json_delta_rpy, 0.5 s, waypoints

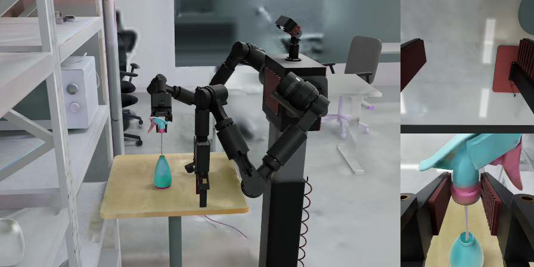R 494 -15 271, 3 91 -40, 100 -3 0, 29. L 375 473 179, 1 2 -100, 2 -100 -2, 85. Camera 519 1774 898, -10 -93 -34, -99 11 0

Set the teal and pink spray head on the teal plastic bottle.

{"right": {"position": {"x": 1.4, "y": 4.2, "z": -27.8}, "rotation": {"roll": -0.1, "pitch": 0.4, "yaw": -0.2}, "grip": 0.00}, "left": {"position": {"x": -1.5, "y": 1.5, "z": -0.7}, "rotation": {"roll": 0.1, "pitch": 0.1, "yaw": 0.1}}}
